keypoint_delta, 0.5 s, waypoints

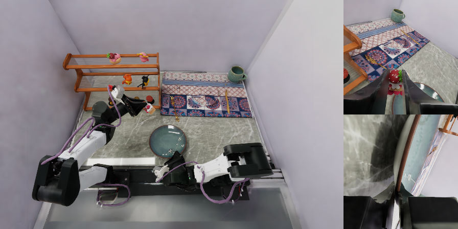R 36 821 244, -39 55 74, -25 -83 50, 7. L -126 605 433, 78 -10 62, 57 -30 -77, 22. Camera 859, 2 86 52, 100 -2 0

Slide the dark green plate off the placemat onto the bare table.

R499510503505494507509506500 L500500499488507518513494484
